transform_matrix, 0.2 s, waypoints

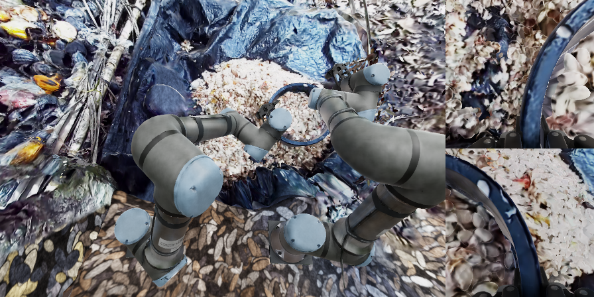R 606 -458 282, 47 17 -87, 55 -82 13, 20. L 457 -233 210, 44 -12 -89, 48 -81 35, 20. Camera -150 -32 1099, 50 3 -87, 4 -100 -1
right matrix: 0.691 0.553 0.465 0.606 0.541 -0.823 0.174 -0.458 0.479 0.131 -0.868 0.282; gripper: 0.020
left matrix: 0.758 0.479 0.443 0.457 0.580 -0.805 -0.122 -0.233 0.298 0.349 -0.888 0.210; gripper: 0.020

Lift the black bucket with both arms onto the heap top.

right matrix: 0.691 0.552 0.467 0.604 0.541 -0.823 0.173 -0.458 0.480 0.133 -0.867 0.282; gripper: 0.000
left matrix: 0.759 0.479 0.442 0.457 0.579 -0.806 -0.121 -0.233 0.298 0.348 -0.889 0.209; gripper: 0.000
